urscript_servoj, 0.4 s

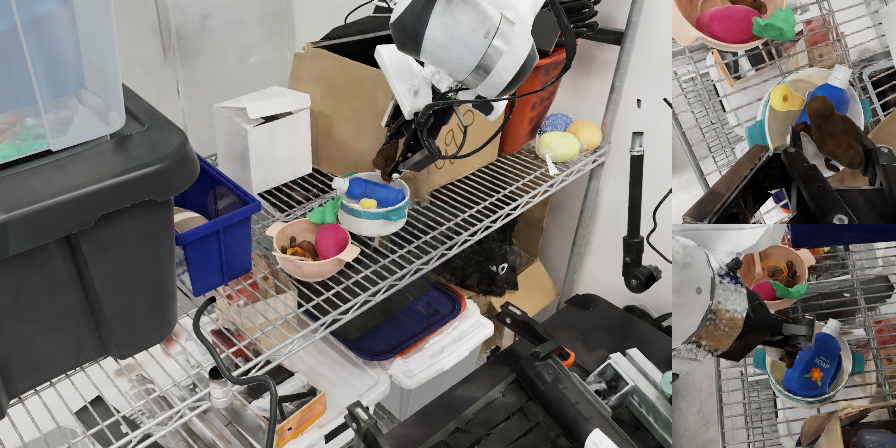R joints -41 40 24 -108 24 161 58, 678 -185 130, 41 25 -88, 89 -30 34, 43. Camera -6 431 636, 66 -49 -56, -60 -80 0
servoj([-0.7144, 0.6954, 0.4178, -1.8936, 0.4274, 2.8103, 1.0096])
rq_move(131)

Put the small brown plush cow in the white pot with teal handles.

servoj([-0.6376, 0.7485, 0.3302, -1.8092, 0.3890, 2.7037, 1.0416])
rq_move(247)
